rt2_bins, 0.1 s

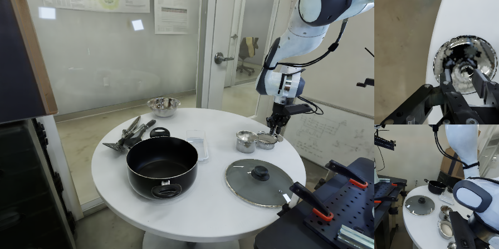R 532 -328 25, 0 -1 -100, 24 97 -1, 33. Camera 42 555 515, 73 -51 -45, -56 -83 3

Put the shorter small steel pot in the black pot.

0 125 135 134 128 128 128 161
